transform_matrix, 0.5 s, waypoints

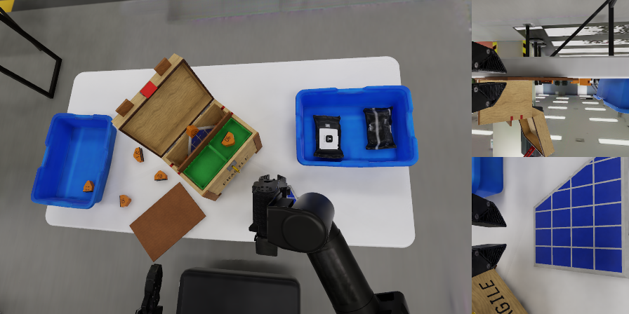R 418 -165 84, 41 0 -91, 0 100 0, 22. L 136 193 2, 100 -3 0, 0 0 100, 12. Camera 296 -199 855, 23 18 -96, 6 -98 -17
right matrix: -0.911 0.003 0.413 0.418 0.002 1.000 -0.003 -0.165 -0.413 -0.002 -0.911 0.084; gripper: 0.022
left matrix: 0.031 -0.003 1.000 0.136 1.000 -0.004 -0.031 0.193 0.004 1.000 0.002 0.002; gripper: 0.012

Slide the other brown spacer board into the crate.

right matrix: -0.911 0.002 0.413 0.418 0.001 1.000 -0.002 -0.165 -0.413 -0.001 -0.911 0.084
left matrix: 0.022 -0.002 1.000 0.182 1.000 0.001 -0.022 0.192 -0.001 1.000 0.002 0.002; gripper: 0.024
